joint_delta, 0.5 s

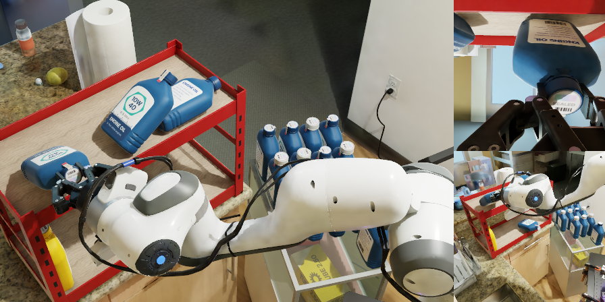R joints -14 3 23 -105 -87 141 97, 747 11 469, 82 -50 -28, 52 85 -2, 38. Camera 198 617 1315, 24 -65 -72, -94 -35 0

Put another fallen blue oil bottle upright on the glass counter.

R484542492632594512355462
